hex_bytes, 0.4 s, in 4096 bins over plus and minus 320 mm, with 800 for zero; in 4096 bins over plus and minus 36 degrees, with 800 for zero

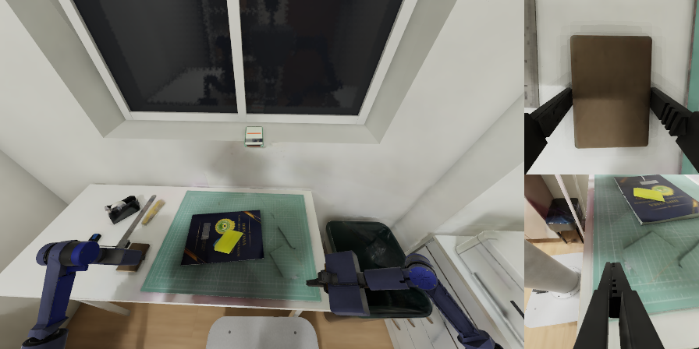R 153 635 169, -76 64 12, 15 -1 99, 0. L -495 695 272, 1 94 34, 100 0 -5, 73. Base. Camera 713, 0 69 72, 100 0 0

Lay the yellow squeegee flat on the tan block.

800800800800800800FFF7F68017F58027E87FF000800800800
